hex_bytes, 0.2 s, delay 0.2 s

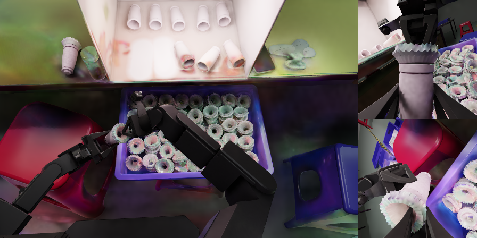R -150 781 317, -74 67 -4, 58 68 45, 17. L -198 812 309, 86 -12 49, 49 41 -76, 46. Camera 750, 3 91 42, 100 -3 0

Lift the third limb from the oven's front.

7FF8037CB8008067FDB2D800800800800800800FCC
